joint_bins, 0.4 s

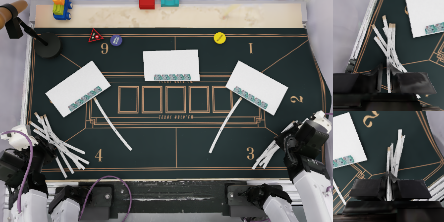R joints -22 66 22 -12 15 21, 213 -425 29, 41 -45 -80, -73 -68 1, 5. L joints 47 57 14 -8 14 18, 177 450 27, 59 27 -76, 40 -92 -1, 20. Camera 209 17 813, 12 -1 -99, -1 -100 1

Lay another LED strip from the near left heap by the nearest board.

141 130 140 117 135 138 0 128 128 128 128 128 128 52
